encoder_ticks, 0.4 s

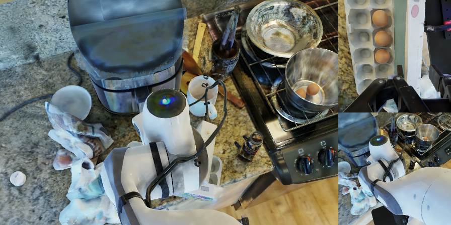R joints 6 -28 14 -162 12 129 -66, 299 116 171, -10 2 -99, -96 25 10, 41. Camera 57 113 1070, 42 -1 -91, -3 -100 0
2114,1727,2211,205,2180,3510,1300,41

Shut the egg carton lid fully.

2148,1686,2212,177,2207,3485,1296,41
